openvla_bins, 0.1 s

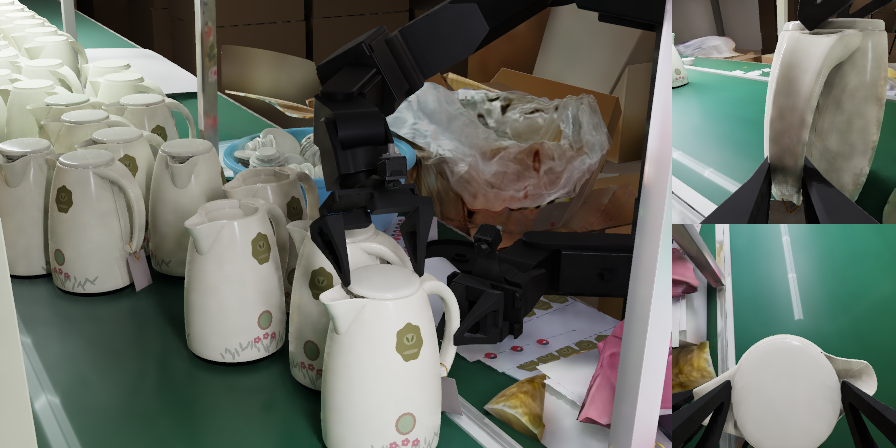R 52 53 1113, 19 94 -28, -94 10 -32, 84. L 137 131 1188, -60 36 -72, -80 -21 56, 21. Camera 664, 0 -94 -35

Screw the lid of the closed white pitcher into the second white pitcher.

128 128 128 127 139 132 113 128 128 128 128 128 128 0
